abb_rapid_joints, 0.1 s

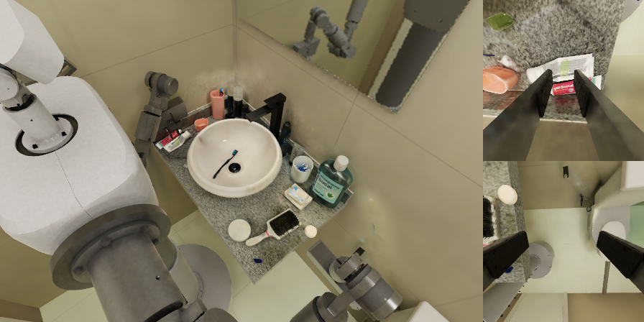R joints 120 -71 -81 -114 21 132 2, 394 -427 128, 24 1 -97, -3 -100 -2, 94. L joints 65 101 74 113 -156 127 119, 322 411 77, 8 6 -100, -100 5 -8, 27. Camera 71 -413 955, 37 47 -80, 79 -61 0
T_ROB_R: MoveAbsJ [120.1,-71.4,-80.8,-113.8,21.3,131.5,2.0], vmax, fine, tool0;
T_ROB_R: g_MoveTo 93.9;
T_ROB_L: MoveAbsJ [65.4,101.3,73.9,112.6,-156.4,126.5,119.2], vmax, fine, tool0;
T_ROB_L: g_MoveTo 27.0;

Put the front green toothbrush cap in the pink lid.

T_ROB_L: MoveAbsJ [67.1,103.8,70.7,113.1,-155.3,122.7,121.4], vmax, fine, tool0;
T_ROB_L: g_MoveTo 28.4;
